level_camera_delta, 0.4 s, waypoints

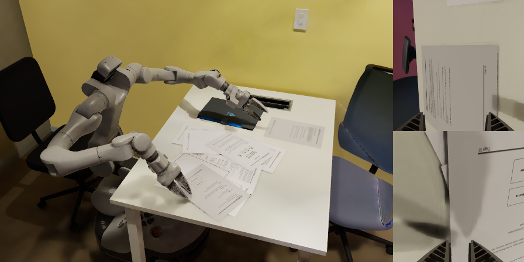R -41 1137 1189, 55 84 1, 64 -43 64, 17. L 354 1090 1749, 81 51 -28, -47 86 21, 58. Camera 1175, 0 56 83, 100 0 0

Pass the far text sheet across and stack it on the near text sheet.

R503508499499500500499 L500500500500500500502
